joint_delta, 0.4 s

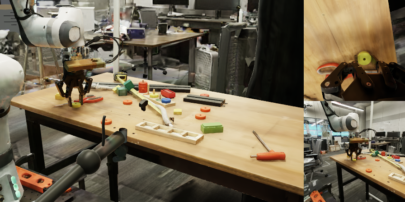R joints 4 1 15 -143 1 145 -51, 444 152 22, 1 0 -100, -93 36 -1, 35. Camera -446 -809 437, 78 54 -30, 57 -82 0

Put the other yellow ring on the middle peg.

R486449474581515365452476
